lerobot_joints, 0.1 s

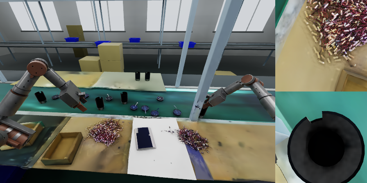R joints -36 40 72 -50 74 90 -55, 801 -497 102, 28 44 -85, 78 -62 -6, 72. L joints -142 -62 114 -102 -64 109 13, 669 318 202, 15 -39 -91, -93 -36 0, 72. Torso joints 407. Base. Camera 146 0 618, 85 0 -52, 0 -100 0
{"right_j1.pos": -35.7, "right_j2.pos": 40.1, "right_j3.pos": 72.1, "right_j4.pos": -50.2, "right_j5.pos": 74.2, "right_j6.pos": 90.0, "right_j7.pos": -55.0, "right_grip.pos": 100, "left_j1.pos": -141.9, "left_j2.pos": -61.8, "left_j3.pos": 114.1, "left_j4.pos": -102.2, "left_j5.pos": -64.0, "left_j6.pos": 109.2, "left_j7.pos": 12.6, "left_grip.pos": 100, "t1.pos": 406.9, "forward.pos": 0.0, "left.pos": 0.0, "turn_left.pos": 0.0}

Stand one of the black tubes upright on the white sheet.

{"right_j1.pos": -36.9, "right_j2.pos": 40.1, "right_j3.pos": 72.4, "right_j4.pos": -50.9, "right_j5.pos": 74.6, "right_j6.pos": 88.5, "right_j7.pos": -55.1, "right_grip.pos": 100, "left_j1.pos": -141.9, "left_j2.pos": -61.8, "left_j3.pos": 114.1, "left_j4.pos": -102.2, "left_j5.pos": -64.0, "left_j6.pos": 109.2, "left_j7.pos": 12.6, "left_grip.pos": 100, "t1.pos": 406.9, "forward.pos": 0.0, "left.pos": 0.0, "turn_left.pos": 0.0}
